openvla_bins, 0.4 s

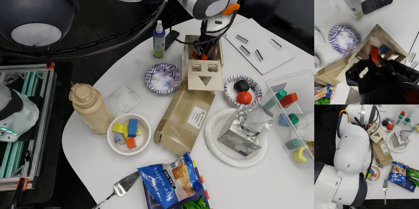R 178 -199 787, -4 45 89, 80 -51 30, 28. Camera 739, 0 -45 -89

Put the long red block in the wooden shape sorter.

128 135 143 128 128 129 34
